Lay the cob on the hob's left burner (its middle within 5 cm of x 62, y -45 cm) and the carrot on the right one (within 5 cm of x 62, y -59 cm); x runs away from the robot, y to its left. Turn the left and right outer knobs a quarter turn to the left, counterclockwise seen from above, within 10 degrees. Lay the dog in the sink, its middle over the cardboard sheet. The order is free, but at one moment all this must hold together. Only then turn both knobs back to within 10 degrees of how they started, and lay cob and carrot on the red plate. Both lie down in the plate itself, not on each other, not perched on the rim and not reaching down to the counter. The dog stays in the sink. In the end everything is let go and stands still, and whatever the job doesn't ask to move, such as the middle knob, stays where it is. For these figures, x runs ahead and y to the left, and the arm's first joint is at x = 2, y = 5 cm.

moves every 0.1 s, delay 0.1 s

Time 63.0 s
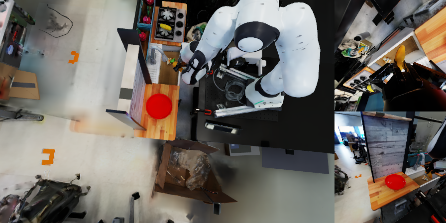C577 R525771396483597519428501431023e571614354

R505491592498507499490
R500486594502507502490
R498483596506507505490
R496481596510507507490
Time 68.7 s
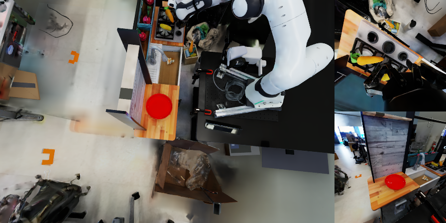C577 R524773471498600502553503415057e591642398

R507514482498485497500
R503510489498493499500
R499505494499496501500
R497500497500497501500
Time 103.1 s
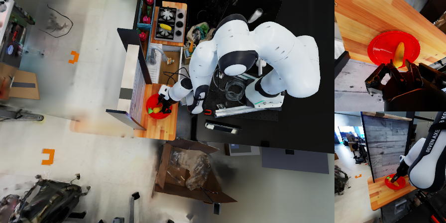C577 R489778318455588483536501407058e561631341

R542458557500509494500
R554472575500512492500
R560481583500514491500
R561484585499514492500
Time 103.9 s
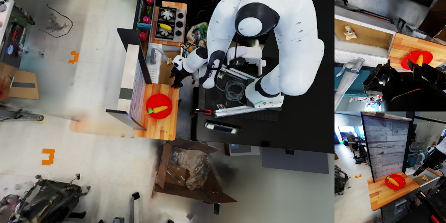C577 R513767366459591493514499401063e577616368

R539488590500515493500
R531489591499515494500
R521491592499515494500
R509492594499516495500
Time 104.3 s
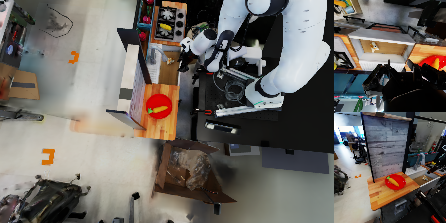C577 R524766394462593499501499400063e590613382

R500494596499516495500
R487496595498516495500
R478499594498516496500
R466502592498515496500
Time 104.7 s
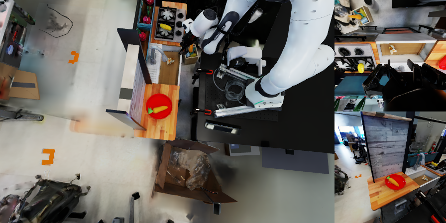C577 R524762424466594505486500401063e601615392

R458504590498516496500
R451506587497516496500
R447506586497516497500
R449507578497515497500
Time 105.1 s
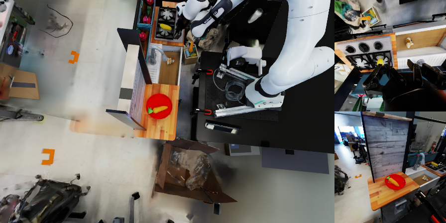C577 R514760451471595509473501404063e602625398

R453508571497514497500e467560505
R461509552497511498500
R468509537498508498500
R477509521499504498500
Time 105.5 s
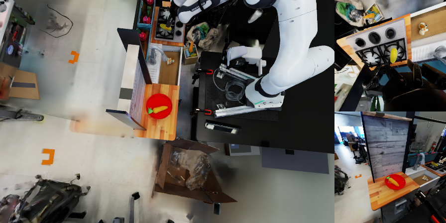C577 R504760470473596511463500407063e597636400

R485508510499503498500
R490506503
R493504499
R494502498
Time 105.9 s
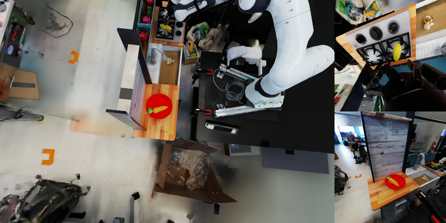C577 R502762473473596512461501408063e595642400

R494501497
R494501497
R496501497
R499501499
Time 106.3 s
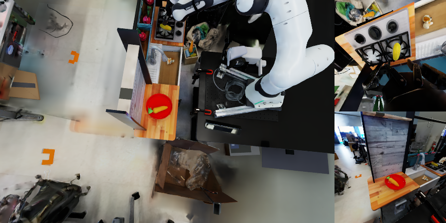C577 R500762472475596511460500408063e593642399

R502502500
R503501501
R502501501
hold
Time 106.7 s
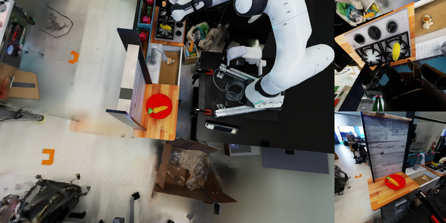C577 R500763472475596511460501408063e592643399

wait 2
R500511501
R500524502499502501500
R499534503
R498540504500503501500
R497537505
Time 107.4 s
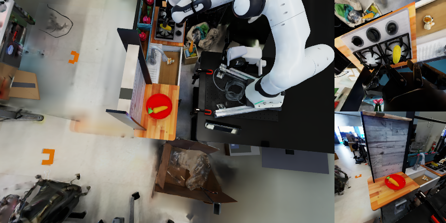C577 R501770472476597510459499409063e592648400

R495532505
R493523505
R492517505503500501500
R492510505503500501500
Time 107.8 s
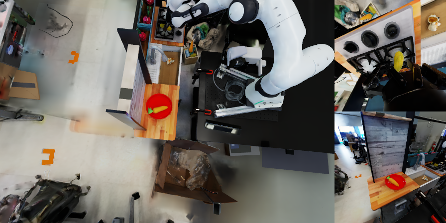C577 R502779472476597509457498410063e591655400

R493505505503500501500
R494501505
R496500504
R496500504502500501460
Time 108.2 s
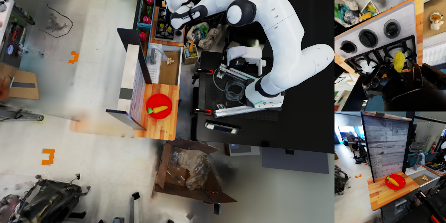C577 R501780473476597510457499410063e590658399

R497500503502500501460
R497500502502500501460
R498501501501500500460
R499501500501500500460
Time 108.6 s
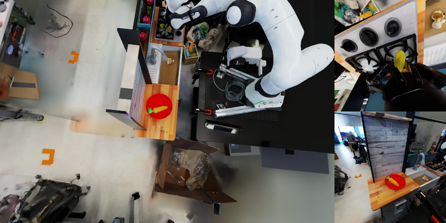C577 R500780473475596511458500409031e590658399

R499500500500500500470
R500500500500500500478
R501500500500500500478
R501500500500500500478
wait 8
R500487499
R500474499
R503455494
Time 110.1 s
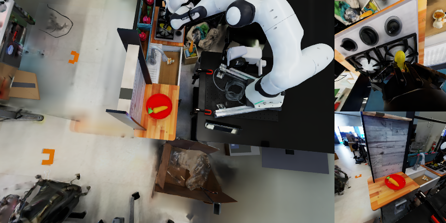C577 R499779474475596512458501409022e590656399

R507439487
R519447464498497498490
R530460444497493498490
R543481420496489497490
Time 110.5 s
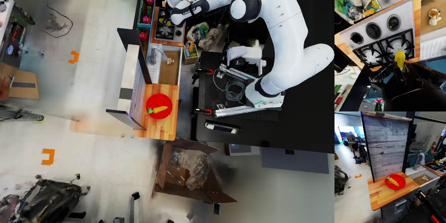C577 R499766472474596514460502408022e592645399

R552496404497487496490
R557503395497485496490
R558503392498484496490
R555500393498484496490
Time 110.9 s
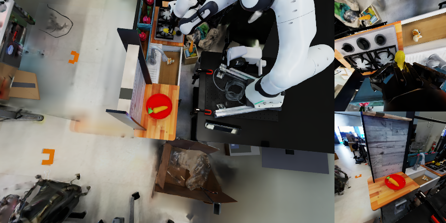C577 R510770447474596508472500404022e595631397

R550496394499484496490
R540492394500485496490e488451462
R530490393501485497490
R517487393501485497490
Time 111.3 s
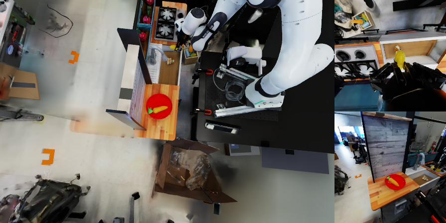C577 R521774418474597502487499401022e592622390

R508485393501485498490
R497484397501485498490
R490484400501485498490
R480485405501486499490
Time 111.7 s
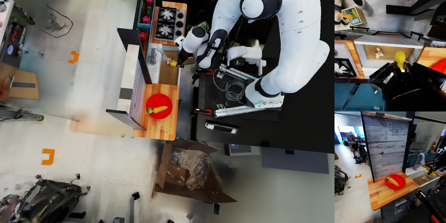C577 R519773387475597499503499400022e582617375

R472486409501486500490
R463488414500487501490
R457490419500487501490
R450492424500487501490
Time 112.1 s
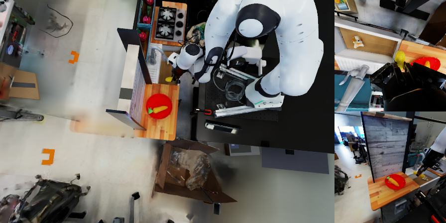C577 R509772360474596495519500402022e573615360

R445494425500487500490
R448498432500489500490
R453501439500490499490
R465504454500493499490
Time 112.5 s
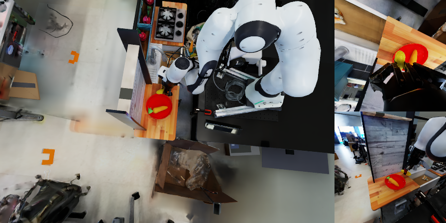C577 R493769339473596492532501405022e569617349

R474505467499495498490
R485505481499497498490
R493504490
R498503494
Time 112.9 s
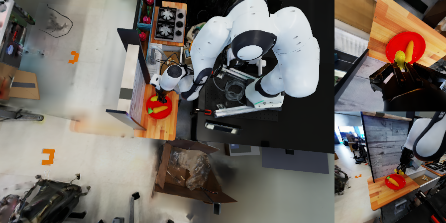C577 R487770332473596491535501406022e566619346

R500502495
R501500495
R501500495
R501499495
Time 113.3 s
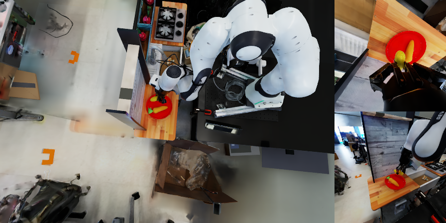C577 R487771331474596491535501406022e566620346

R501499497
hold
hold
hold
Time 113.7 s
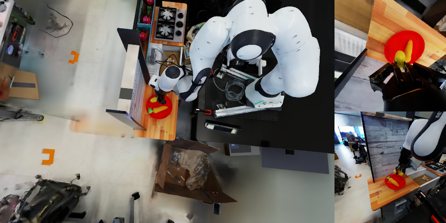C577 R487770330475596490535499406022e566620346

hold
hold
hold
R500509500
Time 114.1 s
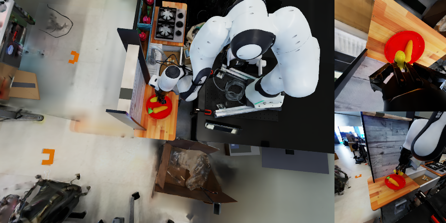C577 R487770330475596490536500407022e566620347

R500518500
R500527500
R499532501
R496533501
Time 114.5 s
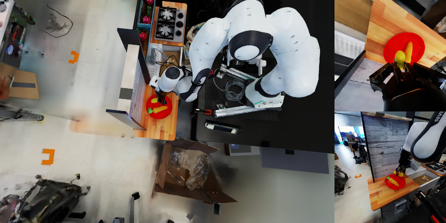C577 R489775330477597489536498407022e564623347

R494533502
R493529501501500503490
R493525501501500503490
R493517501501500503490
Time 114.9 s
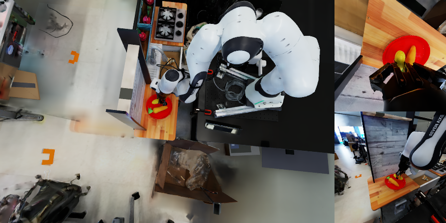C577 R489783330477597489536498407022e562629347

R493510501502500503490
R493505501502500503524
R494502501502500503524
R495501501501500503524
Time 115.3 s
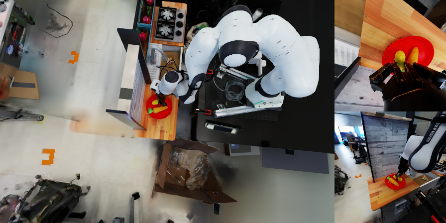C577 R488785330477597489536498407031e561632346

R496502501501500503516
R497502501501501502506
R498502500
R499502499
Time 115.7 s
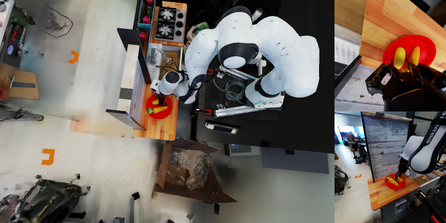C577 R487786330475596490537500407047e560633345

hold
hold
hold
hold
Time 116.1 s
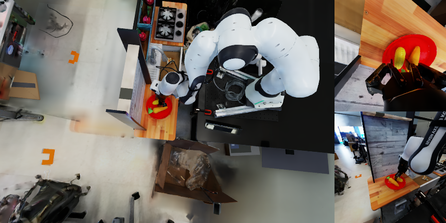C577 R487786330474596491536501407047e560633344

hold
hold
hold
hold
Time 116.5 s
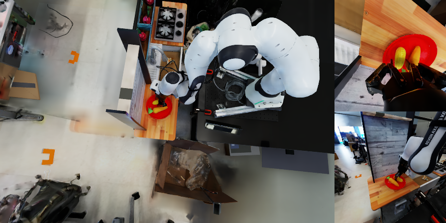C577 R487786330474596491535500407047e560632344

hold
R500488500
R500476500
R502455500
R506437500
R528430507499500498540
R550430514500499497540
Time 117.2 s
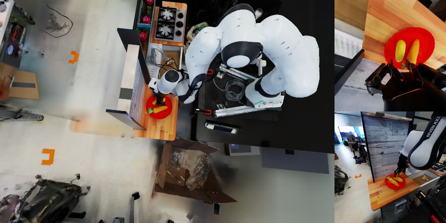C577 R483775330471595490535501406049e564625345

R573437523500499496538
R588443526501498496529
R587449524500497497520
R581453520500496498511
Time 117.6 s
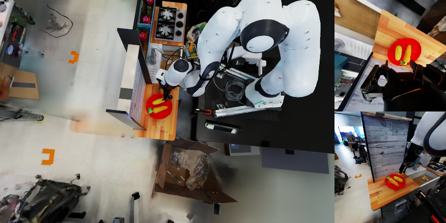C577 R500760338473596491532500405086e574609349

R564461513500495499500
R550468509501495499500
R533478503501495499500
R522484499501496500500
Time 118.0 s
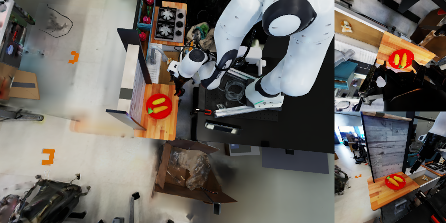C577 R513753343474596490532499405087e584599353

R514489498501496500500
R511491498501496500500
R509492498501496500500
R509492498501496500500
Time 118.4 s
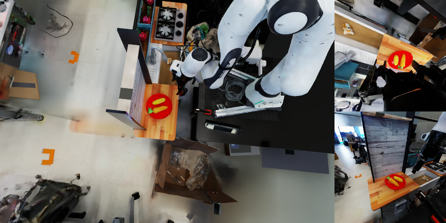C577 R515752342474596490533499406087e586597353

R508492499501496500500
R506494501
R504496502
R502499502
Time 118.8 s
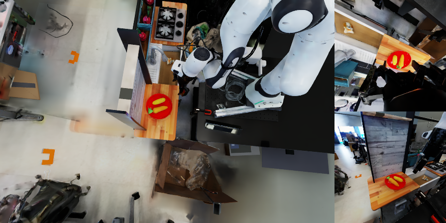C577 R517750342474596490536500407087e588596352

hold
R499502500
R499502499
R499502500
R498502500
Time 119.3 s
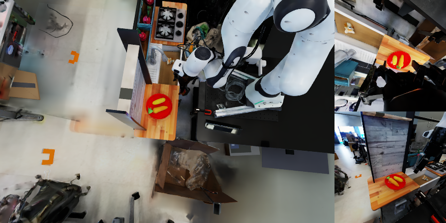C577 R518749342474596490536500407087e588595353

R498501500
R498501500
R497501500
R497501500
R497501500
R498501500
R498501500
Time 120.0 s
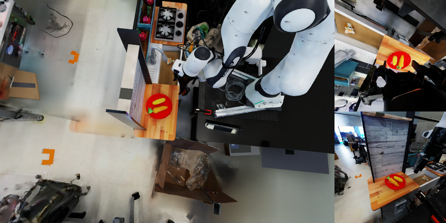C577 R517749342475596490536500407087e588596353

hold
hold
R500502499
R500502499
R500502499
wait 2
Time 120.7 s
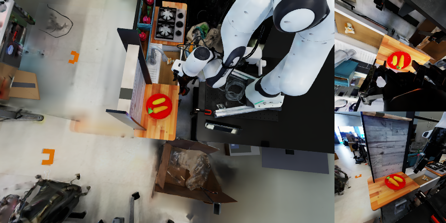C577 R517750342475596490536500407087e588596353

hold
hold
hold
hold
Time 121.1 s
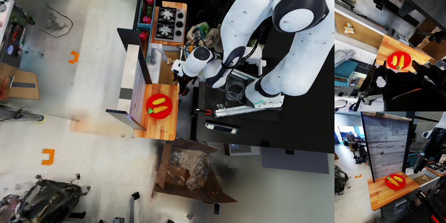C577 R517750342475596490536500407087e588596353

hold
hold
hold
hold
